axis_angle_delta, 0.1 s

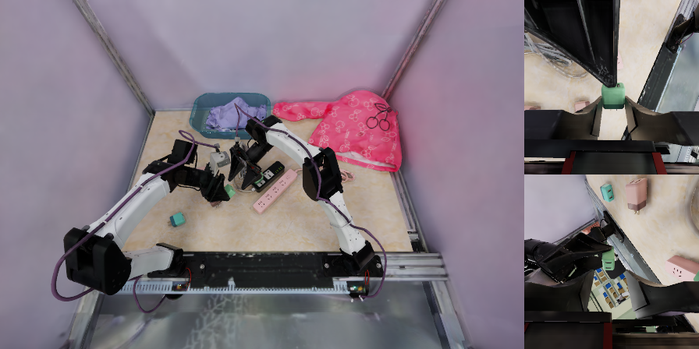R 261 89 156, -54 72 -44, -5 -55 -84, 66. L 223 131 146, 13 -74 -66, -83 -44 33, 41. Camera -107 -21 856, 49 3 -87, 0 -100 -3

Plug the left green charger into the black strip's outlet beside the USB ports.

right position: -1.1 1.5 -0.7; rotation: -0.56 0.82 0.10 1.2; gripper: 5.8
left rotation: 0.26 0.97 -0.04 0.1; gripper: 2.6
